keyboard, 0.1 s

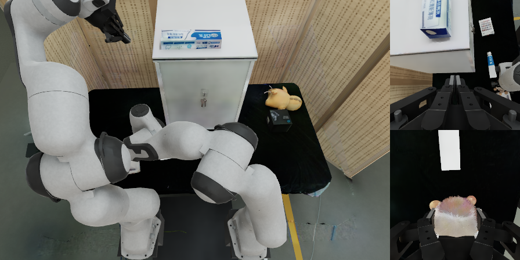R -237 1039 523, -10 99 2, 10 3 -99, 55. L -238 527 688, 42 88 23, 2 24 -97, 1. Camera 1182, 1 86 52, 100 -1 0

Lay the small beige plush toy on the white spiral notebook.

R> a15 f1 s1 e1 x40 L> x1
